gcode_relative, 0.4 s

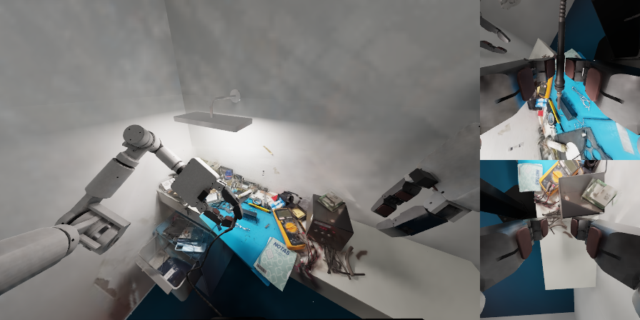R 305 -421 234, 14 20 -97, 83 -56 0, 59. L 379 3 134, -40 -77 -51, -26 62 -74, 25. Base. Camera 53 -1 580, 87 -1 -50, 0 -100 0

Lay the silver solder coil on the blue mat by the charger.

T1 G91 G1 X-5.9 Y-18.3 Z6.2 A0.5 B0.1 C-0.9 S58.5
T2 G91 G1 X3.8 Y-21.0 Z1.7 A0.0 B0.0 C0.5 S24.5
